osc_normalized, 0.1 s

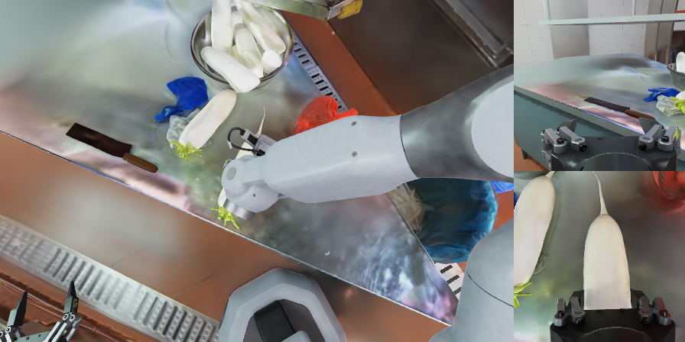R 499 -131 62, 37 -9 -93, -75 -62 -24, 62. L 420 330 197, 93 -26 -27, -27 -96 1, 90. Camera 282 -60 770, 27 -14 -95, -47 -88 0

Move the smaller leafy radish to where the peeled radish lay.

[-0.058, 0.025, -0.019, 0.012, -0.007, 0.047, 0.52, 0.000, 0.000, 0.000, 0.000, 0.000, 0.000, -1.00]
